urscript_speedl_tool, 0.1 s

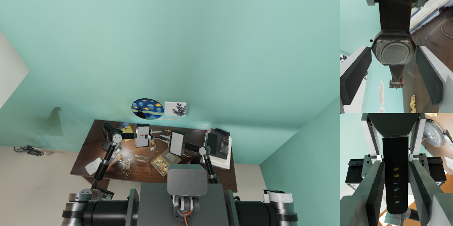R -27 1028 591, -85 26 45, -10 77 -63, 17. L -46 1053 628, 93 30 23, -9 77 -63, 36. Camera 1281, 2 79 62, 100 -3 0

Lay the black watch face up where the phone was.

speedl(in_tool([0.001, 0.004, 0.000, -0.02, 0.00, 0.05]), a=5) # right
rq_move(255) # right
speedl(in_tool([-0.003, 0.002, 0.001, 0.00, 0.00, 0.00]), a=5) # left
rq_move(100) # left
